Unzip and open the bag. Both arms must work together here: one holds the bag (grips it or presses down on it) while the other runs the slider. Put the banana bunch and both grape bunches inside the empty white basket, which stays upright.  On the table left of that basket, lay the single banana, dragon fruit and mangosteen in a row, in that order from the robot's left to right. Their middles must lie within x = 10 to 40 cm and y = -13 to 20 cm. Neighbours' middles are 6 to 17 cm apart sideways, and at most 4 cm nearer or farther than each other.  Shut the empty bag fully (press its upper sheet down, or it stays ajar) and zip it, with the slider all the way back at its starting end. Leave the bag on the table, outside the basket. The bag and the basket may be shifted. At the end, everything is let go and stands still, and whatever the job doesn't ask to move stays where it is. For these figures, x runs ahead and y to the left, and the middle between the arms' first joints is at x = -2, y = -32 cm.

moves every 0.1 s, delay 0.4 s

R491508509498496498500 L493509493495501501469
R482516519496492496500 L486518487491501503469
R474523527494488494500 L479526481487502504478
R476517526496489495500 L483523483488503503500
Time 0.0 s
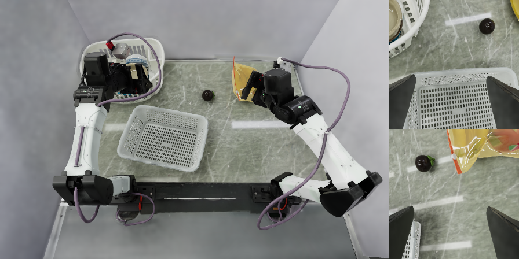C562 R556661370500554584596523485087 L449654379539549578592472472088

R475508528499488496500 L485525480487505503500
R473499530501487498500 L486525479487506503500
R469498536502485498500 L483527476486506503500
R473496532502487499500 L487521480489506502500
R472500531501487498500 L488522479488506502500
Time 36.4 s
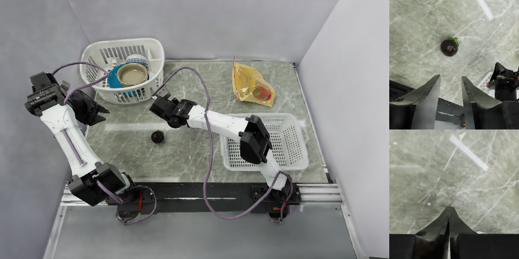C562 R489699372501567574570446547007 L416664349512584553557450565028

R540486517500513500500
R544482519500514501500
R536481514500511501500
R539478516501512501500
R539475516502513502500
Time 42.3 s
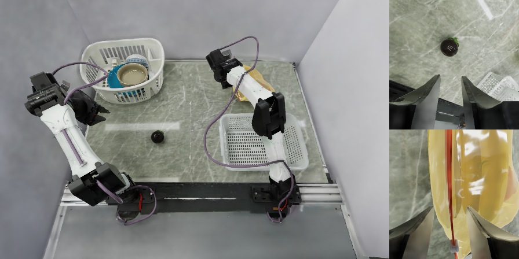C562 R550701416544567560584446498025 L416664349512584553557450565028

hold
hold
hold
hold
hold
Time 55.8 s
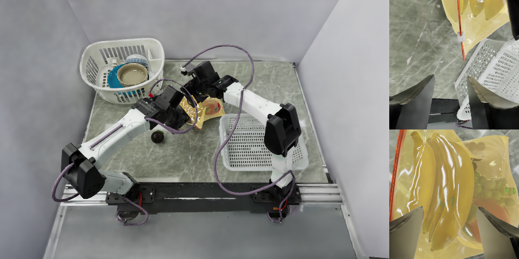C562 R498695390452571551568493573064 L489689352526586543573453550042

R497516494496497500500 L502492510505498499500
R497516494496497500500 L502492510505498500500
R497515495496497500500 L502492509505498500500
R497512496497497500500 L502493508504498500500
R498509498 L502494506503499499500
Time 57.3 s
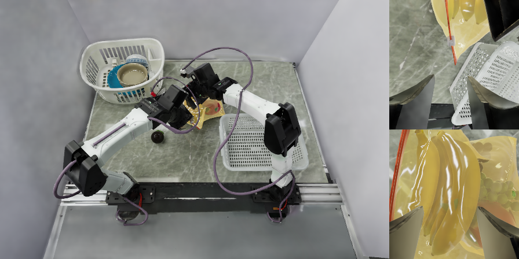C562 R497697389449571549565495576064 L491687354525584547572451549042

R501507497 L502510506
R501508497 L504518511
R501508497 L506524513
R501508497 L505526510
R501508497 L502527507
R501508497 L501524506
R501508497 L500523505
R501508497 L499521502
R501508497 L498520500498501502500
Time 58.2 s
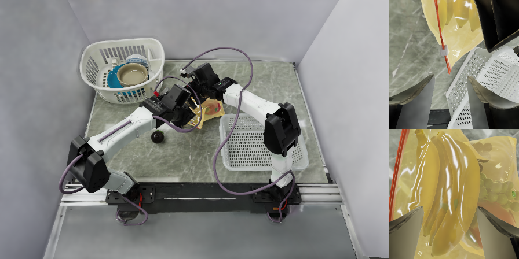C562 R496697389449571549565495576064 L494691358526583549571450548042

R501508497 L498520500498501502500
R501508497 L498521500498501502500
R501508496 L498523501497501502500
R501508496 L497522500497501503500
R501508496 L496519499497501502500
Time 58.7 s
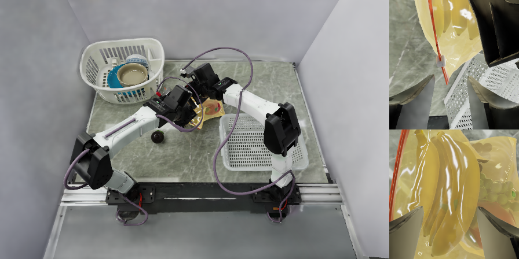C562 R496697389449571549565495576064 L496694361527583550571448548042

R501508496497500499500 L496516497497502502500
R501508496 L495515496497502502460
R501508496 L495515495497502502460
R501508496497500499500 L496513497498501501472
R501507495497500499500 L499507500500501500492
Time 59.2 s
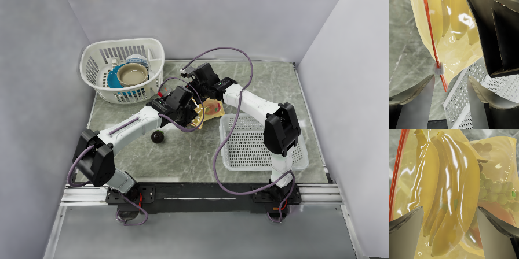C562 R496697389449571549565495576064 L496696362526583550571448548042

R501507495497500498500 L500506499500501500492
R502506495 L501506498499501500492
R502506495 L501506498
R502506495 L500505498
R502506495 L500505498
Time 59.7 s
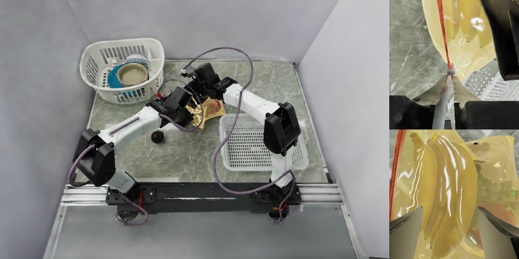C562 R497698390449571549566495575064 L495698362525584548572451549009

R502506495 L500505498
R502506495 L501505498
R502506495 L500505498
R502506495 L500505498
R502505495 L500505498
R502505495 L500505498
R502505495 L500505498
R502506495 L492503510
R502505495 L483501521
R502506495 L475501532
R502506495 L473500537
R502506495 L476499534
R502506495 L478499533499503502492
R502506495 L478499533499503502492
R502506495 L480499532499503501492
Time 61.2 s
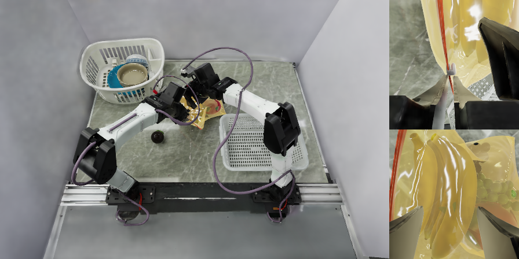C562 R497698390449571549565495575064 L488698370525584548570450550009

R502505495 L479500534499503501492
R502505495 L479500535499503501492
R502506495 L481499533499503501492
R502505495 L480499534499504501492
R502505494 L481499534499504500492
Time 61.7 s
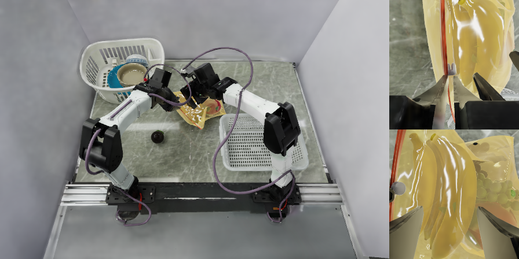C562 R497698390449571549566495575065 L478698384525584548570450550009

R502505495 L482500532499503500492
R501505494 L484500530500504500492
R501505494 L485500529499503500492
R502505494 L492500519499503500514
R502505494 L499501509499503500511
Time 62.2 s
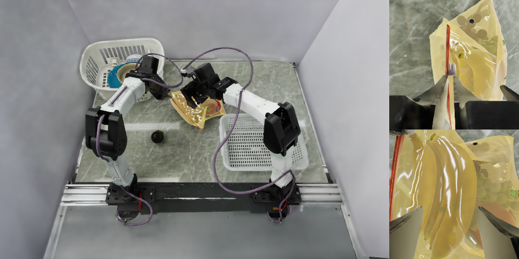C562 R497698390449571549566495575065 L468697399524584549571451551009

R502506494497500498500 L503501501499503500510
R502506494497500498500 L502498499
R502506494497500498500 L502496499
R502506494497500498500 L503496499
R502506494497500498500 L502496499
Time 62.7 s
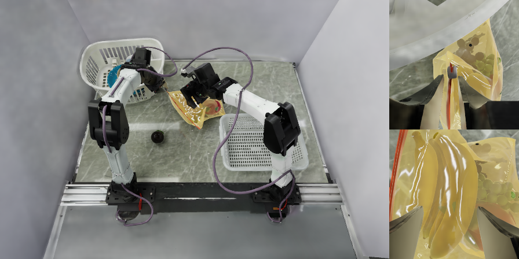C562 R497698390449571549566495575065 L463698406524584548571451550019

R503506494497501498500 L502497499
R503506494497500498500 L499489492
R502506494497500498500 L495481485
R502506494497500498500 L492472480
R503506494497500498500 L490462477
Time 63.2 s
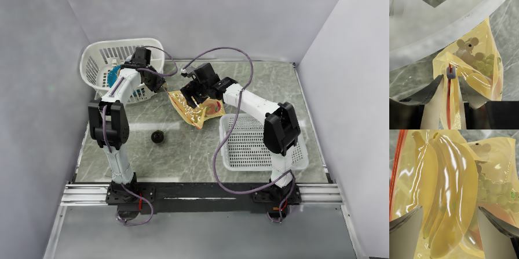C562 R497698390449571549566495575065 L463697407525584549572450549019

R502491494497500498500 L499458470503499499500
R503476494497501498500 L505458464506498498500
R502476494497500498500 L506468470506498498500
R505464494 L511480466504497498500
R506452494 L516487467503496498500
